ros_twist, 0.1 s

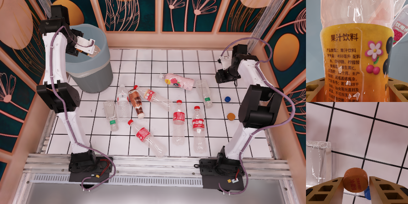R 432 -343 110, 34 6 -94, 24 -97 3, 29. L 500 386 269, 53 9 -84, -83 26 -49, 55. Camera -154 1 903, 48 2 -87, 3 -100 -1

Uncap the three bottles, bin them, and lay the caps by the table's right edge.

right_twist: {linear: {x: -0.001, y: -0.058, z: -0.080}, angular: {x: -0.03, y: 0.40, z: -0.48}}
right_gripper: {position: 0.026}
left_twist: {linear: {x: 0.002, y: -0.007, z: -0.142}, angular: {x: -0.08, y: 0.40, z: -0.03}}
left_gripper: {position: 0.052}
